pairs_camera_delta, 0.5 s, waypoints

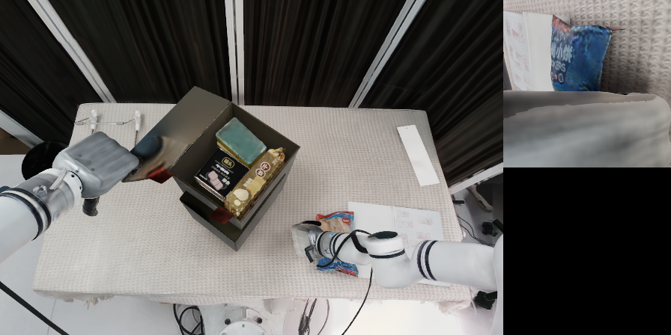R 198 199 809, 67 29 69, -74 24 62, 2, tips -12 103 94, -32 115 133, -31 81 79, -47 80 71, -69 77 75. L -243 41 524, -14 56 82, 46 -69 55, 85, tips 11 77 134, 24 148 145, 27 77 83, 41 81 70, 58 76 64. Camera 861, 2 -37 -93

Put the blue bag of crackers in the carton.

R: position x=-49 y=-95 z=-164 rotation rx=+4.8 ry=-20.8 rz=+17.0 grip=-2 thumb thumb_x=+0 thumb_y=+0 thumb_z=+1 index index_x=+0 index_y=+0 index_z=+0 | L: position x=+0 y=+0 z=+0 grip=-3 thumb thumb_x=+0 thumb_y=-1 thumb_z=+0 index index_x=+0 index_y=+0 index_z=+0
